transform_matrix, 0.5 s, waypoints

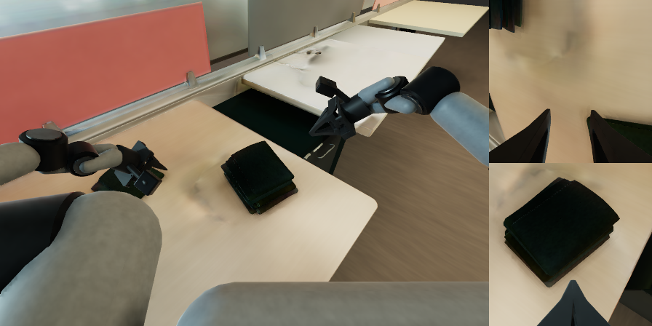R 534 -111 196, 16 69 -71, 98 -22 0, 0. L 476 308 109, 39 -39 -83, -57 61 -55, 33. Base. Camera 65 62 546, 71 2 -70, 1 -100 -2
right matrix: 0.153 0.975 0.158 0.534 0.691 -0.220 0.688 -0.111 0.706 0.004 -0.708 0.196; gripper: 0.000
left matrix: -0.725 -0.569 0.389 0.476 -0.689 0.608 -0.394 0.308 -0.012 -0.554 -0.833 0.109; gripper: 0.033
base: 0.000 0.000 0.000

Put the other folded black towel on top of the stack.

right matrix: 0.154 0.976 0.157 0.534 0.691 -0.220 0.689 -0.111 0.706 0.003 -0.708 0.196
left matrix: -0.504 -0.722 0.474 0.455 -0.864 0.427 -0.268 0.489 -0.009 -0.544 -0.839 0.066; gripper: 0.034
base: 0.000 0.000 0.001
